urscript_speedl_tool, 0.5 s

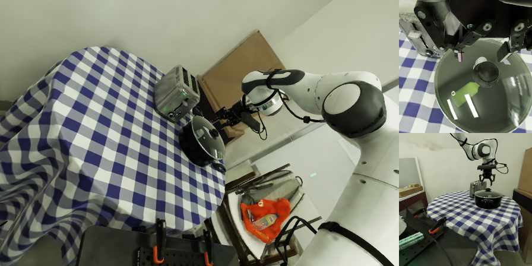R 521 376 791, -1 100 3, 95 0 32, 69. Camera 553, 48 45 75, 68 -73 0

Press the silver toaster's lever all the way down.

speedl(in_tool([0.112, -0.222, -0.022, -0.01, 0.31, 0.15]), a=5)
rq_move(207)
